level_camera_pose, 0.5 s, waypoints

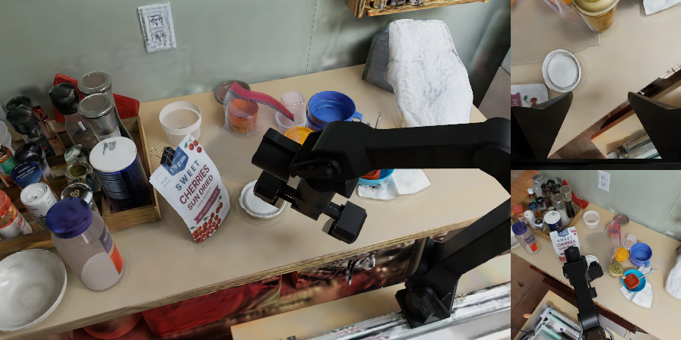R 87 641 421, -5 96 27, 88 17 -44, 85. Camera 712, 0 77 64, 100 0 0
R522660355495596527588517456085

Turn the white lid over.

R523659354490595529592520466086
